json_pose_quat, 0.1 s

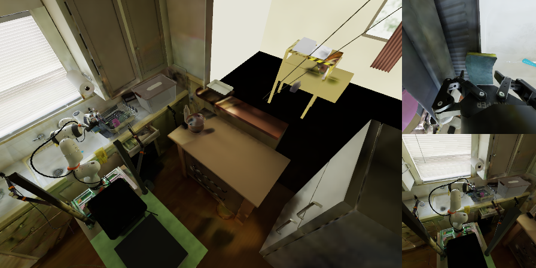R 605 -332 55, 13 -22 -97, 5 98 -21, 84. Camera -1226 -92 1649, 43 -48 -77, -74 -67 0
{"arm": {"position": [0.605, -0.332, 0.055], "rotation": [0.068, 0.017, 0.992, -0.109], "gripper": 0.084}}

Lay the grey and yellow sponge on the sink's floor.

{"arm": {"position": [0.605, -0.331, 0.055], "rotation": [0.066, 0.018, 0.992, -0.108], "gripper": 0.080}}
